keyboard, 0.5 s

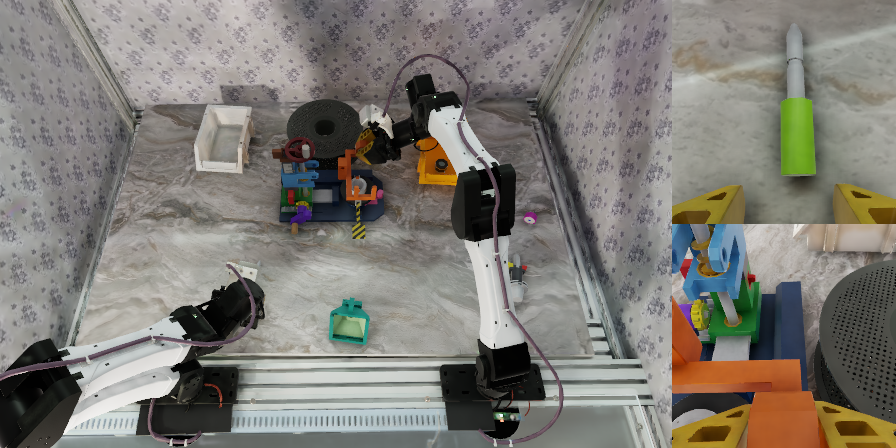R 46 818 662, -86 50 -2, -1 2 100, 20. L -214 932 349, 6 76 65, 98 9 -20, 35. Camera 947, -1 87 49, 100 1 0

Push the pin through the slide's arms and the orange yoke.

R> x14 L> d1 f8 w8 x1
